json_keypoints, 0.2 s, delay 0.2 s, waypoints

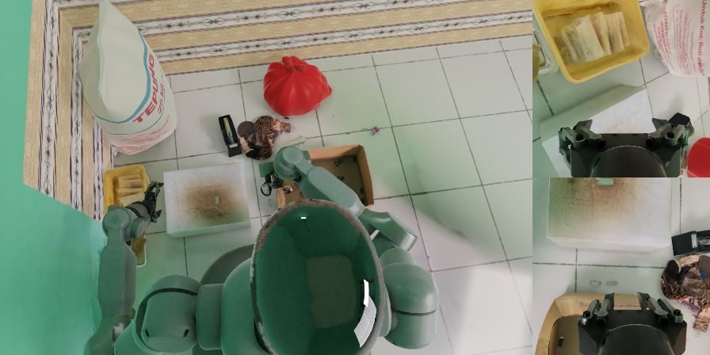R 445 15 151, 14 16 -98, 97 18 17, 38. L 376 398 177, 50 -15 -85, 84 -15 52, 97. Camera 12 58 1509, 31 -2 -95, -2 -100 2
{"right": {"points": [428.6, -4.7, 267.8, 417.5, 10.0, 145.7, 473.5, 20.2, 155.5]}, "left": {"points": [316.4, 416.2, 279.8, 425.2, 389.6, 207.4, 326.9, 407.1, 147.1]}}

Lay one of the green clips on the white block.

{"right": {"points": [427.2, 13.7, 213.7, 412.2, 23.7, 91.5, 469.1, 31.7, 99.0]}, "left": {"points": [319.1, 429.5, 276.8, 425.4, 412.5, 198.0, 321.6, 410.1, 144.8]}}
